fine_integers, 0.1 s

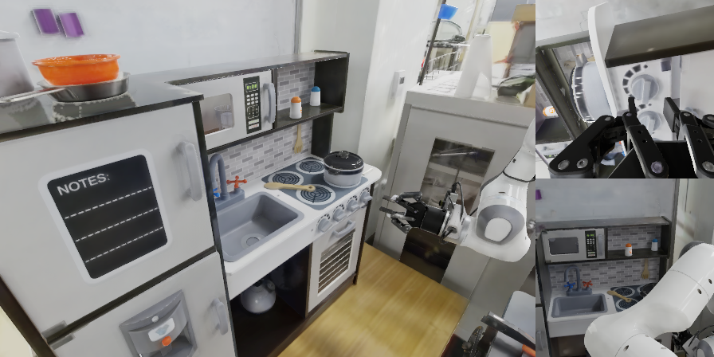R 542 -310 -58, 98 19 4, 0 19 -98, 37. Camera 238 455 458, 65 -58 -49, -68 -74 -3
54239,-31039,-5759,-11431,11330,-9352,3664

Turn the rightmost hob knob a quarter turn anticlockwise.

56058,-30672,-5829,-11478,11304,-9339,3639
